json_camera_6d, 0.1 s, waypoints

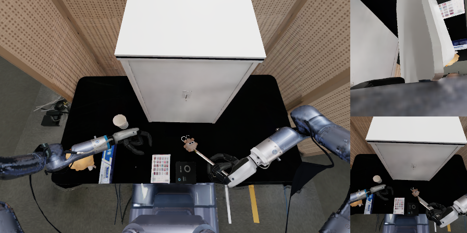R 115 153 517, -61 -17 78, -50 84 -21, 8, tips -4 101 104, -21 114 136, -21 85 84, -35 80 71, -51 87 61. L -123 139 644, 75 66 0, 52 -60 61, 43, tips -16 100 116, -8 134 138, 6 84 83, 22 84 71, 39 90 64. Camera 891, 0 -38 -93
{"right": {"position": [0.115, 0.153, 0.517], "rotation": [0.619, 0.512, 0.596, -0.496, 0.843, -0.209], "gripper": 0.008, "thumb": [-0.004, 0.101, 0.104], "index": [-0.021, 0.114, 0.136], "middle": [-0.021, 0.085, 0.084], "ring": [-0.035, 0.080, 0.071], "little": [-0.051, 0.087, 0.061]}, "left": {"position": [-0.123, 0.139, 0.644], "rotation": [-0.404, 0.452, 0.795, 0.525, -0.598, 0.606], "gripper": 0.043, "thumb": [-0.016, 0.100, 0.116], "index": [-0.008, 0.134, 0.138], "middle": [0.006, 0.084, 0.083], "ring": [0.022, 0.084, 0.071], "little": [0.039, 0.090, 0.064]}}

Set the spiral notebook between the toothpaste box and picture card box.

{"right": {"position": [0.104, 0.135, 0.505], "rotation": [0.578, 0.568, 0.586, -0.526, 0.808, -0.265], "gripper": 0.000, "thumb": [-0.004, 0.101, 0.104], "index": [-0.021, 0.114, 0.136], "middle": [-0.021, 0.085, 0.084], "ring": [-0.035, 0.080, 0.071], "little": [-0.051, 0.087, 0.061]}, "left": {"position": [-0.118, 0.138, 0.641], "rotation": [-0.363, 0.506, 0.782, 0.524, -0.583, 0.620], "gripper": 0.040, "thumb": [-0.016, 0.099, 0.117], "index": [-0.008, 0.134, 0.138], "middle": [0.006, 0.084, 0.083], "ring": [0.022, 0.084, 0.071], "little": [0.039, 0.090, 0.064]}}
